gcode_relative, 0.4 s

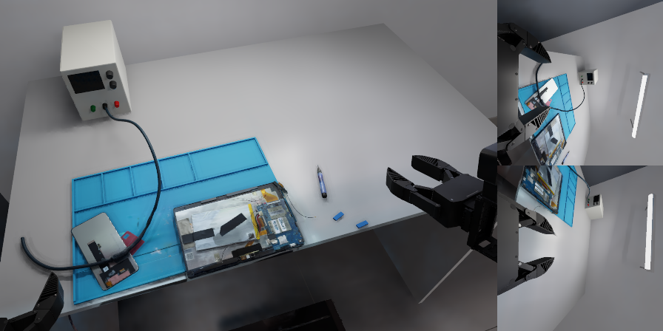R 493 -323 139, 93 16 -32, 18 -98 1, 57. L 475 328 149, 92 -27 -27, -29 -96 -2, 94. Camera 153 81 659, 63 -19 -76, -29 -96 0

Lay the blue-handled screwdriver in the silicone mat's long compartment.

T1 G91 G1 X64.3 Y58.8 Z-39.8 A-0.8 B9.5 C-16.9 S31.8
